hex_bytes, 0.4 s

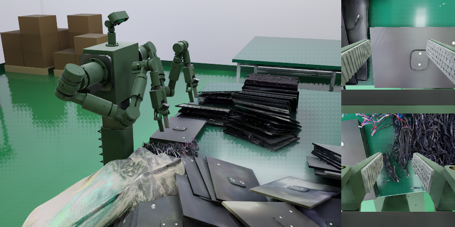R -34 718 1745, 18 98 -10, -47 0 -88, 47. L 147 664 2065, 20 98 -7, -34 1 -94, 82. Camera 871, 0 34 94, 100 0 0

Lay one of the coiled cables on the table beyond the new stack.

8008008008008008006A68187FB7EE7F97FD7F800A
